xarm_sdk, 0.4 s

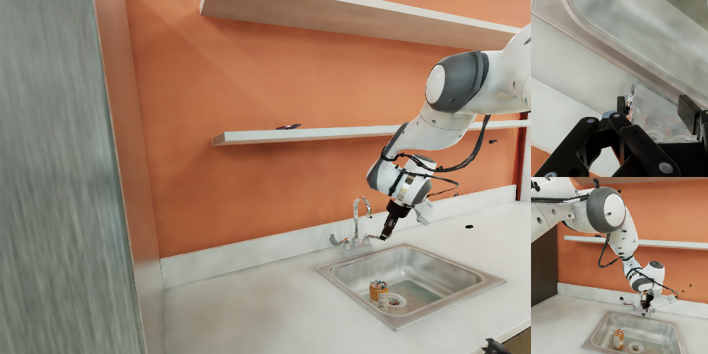R 690 -349 204, 47 1 -89, -50 83 -26, 55. Camera -46 429 591, 92 -36 -13, -37 -93 -6
arm.set_servo_cartesian([689.9, -348.6, 203.9, -163.9, 22.9, -142.7])
arm.set_gripper_position(538)

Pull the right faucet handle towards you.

arm.set_servo_cartesian([685.2, -339.2, 200.2, -166.3, 23.5, -146.1])
arm.set_gripper_position(540)
